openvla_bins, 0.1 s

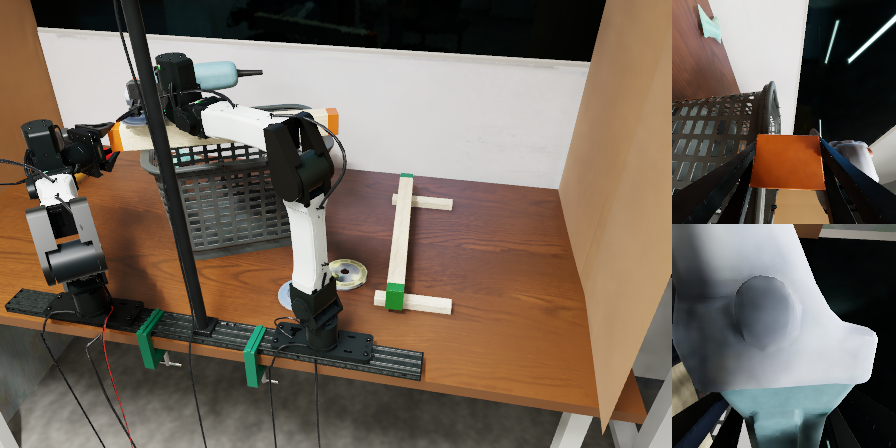R -356 -314 1217, -30 -52 80, -6 -83 -56, 62. L -504 -195 1257, 47 -50 73, 0 -83 -56, 54. Camera 853, 1 -83 -56

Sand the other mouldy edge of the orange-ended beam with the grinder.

128 128 128 128 127 128 55 128 128 128 128 128 128 37
